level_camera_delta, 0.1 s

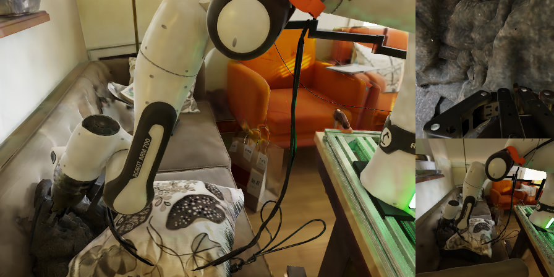R -394 540 518, -54 84 5, -7 2 -100, 6. Camera 736, 0 49 87, 100 0 0

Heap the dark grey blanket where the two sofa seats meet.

R523427500498503499494
